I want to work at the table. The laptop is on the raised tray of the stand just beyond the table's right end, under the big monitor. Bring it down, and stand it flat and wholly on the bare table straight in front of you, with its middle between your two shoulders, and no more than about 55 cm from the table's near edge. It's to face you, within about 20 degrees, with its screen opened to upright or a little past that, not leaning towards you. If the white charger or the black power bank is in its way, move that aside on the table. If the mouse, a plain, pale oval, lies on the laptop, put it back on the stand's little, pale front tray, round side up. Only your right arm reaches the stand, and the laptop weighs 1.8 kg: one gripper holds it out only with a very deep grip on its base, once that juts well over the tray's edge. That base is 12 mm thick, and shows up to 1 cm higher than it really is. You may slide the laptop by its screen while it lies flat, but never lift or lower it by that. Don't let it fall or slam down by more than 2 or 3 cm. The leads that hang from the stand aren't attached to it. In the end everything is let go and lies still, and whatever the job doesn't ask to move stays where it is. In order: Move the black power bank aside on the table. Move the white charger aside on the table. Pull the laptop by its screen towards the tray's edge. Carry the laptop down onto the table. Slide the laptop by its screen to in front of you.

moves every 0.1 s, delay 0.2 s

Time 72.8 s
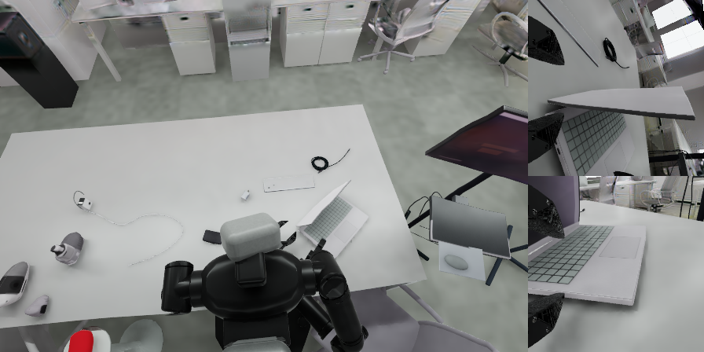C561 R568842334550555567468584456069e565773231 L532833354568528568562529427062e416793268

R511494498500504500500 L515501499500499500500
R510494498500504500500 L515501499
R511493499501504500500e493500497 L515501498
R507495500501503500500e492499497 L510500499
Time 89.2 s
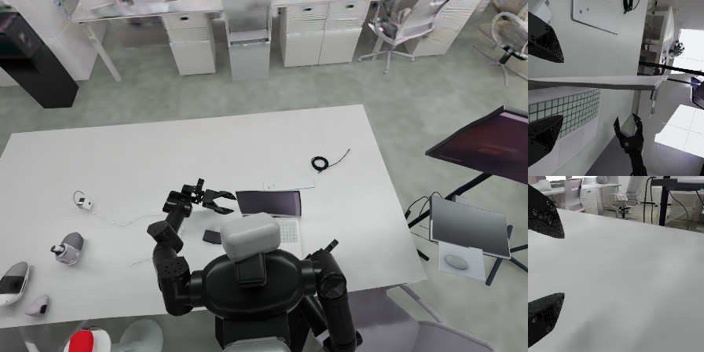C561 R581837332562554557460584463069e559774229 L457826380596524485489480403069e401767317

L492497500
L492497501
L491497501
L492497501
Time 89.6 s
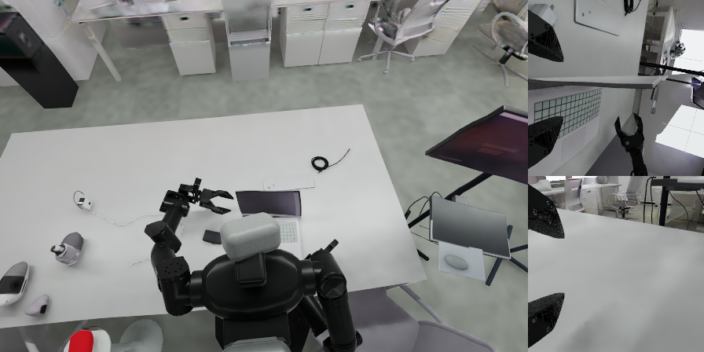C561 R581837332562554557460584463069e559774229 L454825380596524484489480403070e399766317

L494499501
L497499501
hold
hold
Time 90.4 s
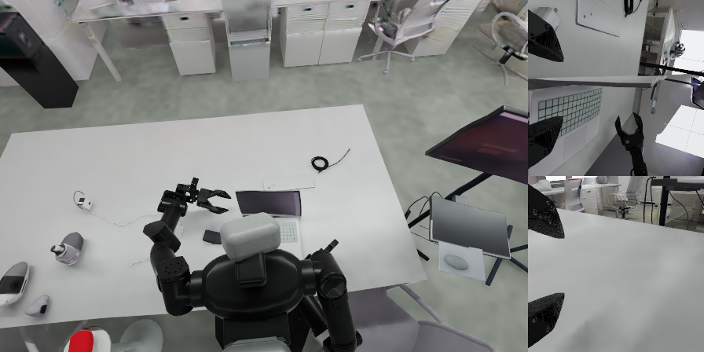C561 R581837332562554557460584463069e559774229 L452824380596524485489480403070e399766317

hold
hold
hold
hold
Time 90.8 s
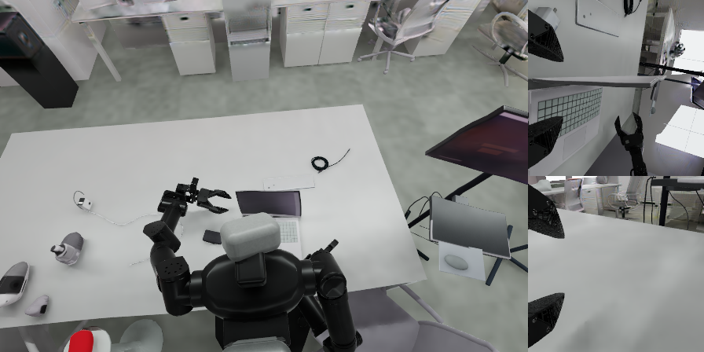C561 R581837332562554557460584463069e559774229 L452824380596524485489480403070e399766317

hold
hold
hold
hold
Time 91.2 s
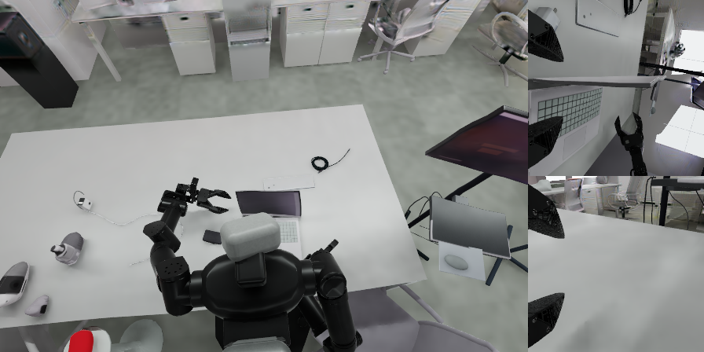C561 R581837332562554557460584463069e559774229 L452824380596524485489480403070e399766317

done
